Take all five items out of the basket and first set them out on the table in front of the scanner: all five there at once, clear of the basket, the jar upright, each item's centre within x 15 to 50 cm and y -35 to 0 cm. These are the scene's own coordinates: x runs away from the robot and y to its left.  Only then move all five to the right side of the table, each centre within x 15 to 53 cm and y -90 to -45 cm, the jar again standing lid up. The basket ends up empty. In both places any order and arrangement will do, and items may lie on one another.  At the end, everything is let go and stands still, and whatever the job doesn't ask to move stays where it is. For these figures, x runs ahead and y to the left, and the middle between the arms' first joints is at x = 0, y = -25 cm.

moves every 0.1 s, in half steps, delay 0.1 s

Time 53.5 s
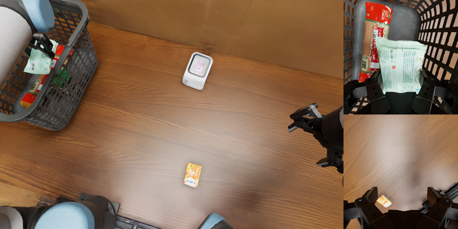C571 R573630275499600498554499416085 L392646353509600498599491488060

L522358488502502501490
L546366479
L587410463503504503490
L611446453501504504490
L628496444501506504490
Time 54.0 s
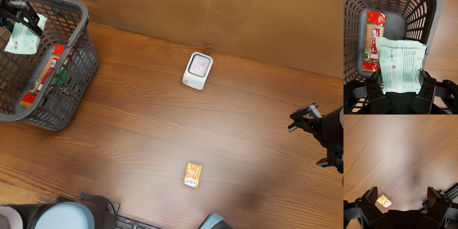C571 R573630275499600498554499416085 L406622347507600499599493486060

L626520445501504504490
L624546447503504503490
L622554448
L619562449501504502490
L617564449
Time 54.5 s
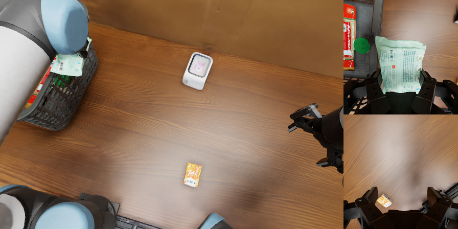C571 R573630275499600498554499416085 L435631335505600499598495483060

L615568452501504502490
L615570452
L613572452502504501490
L611572453
L611574453501504502490
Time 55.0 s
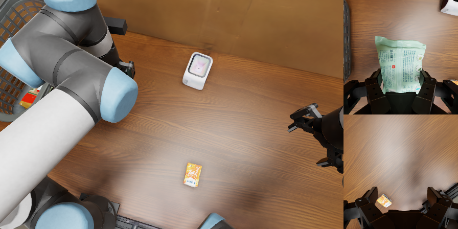C571 R573630275499600498554499416085 L461648324503600499598496480060

L611576453
L611576453501502502490
L611576453501502502490
L611576453
L613578452501504502490
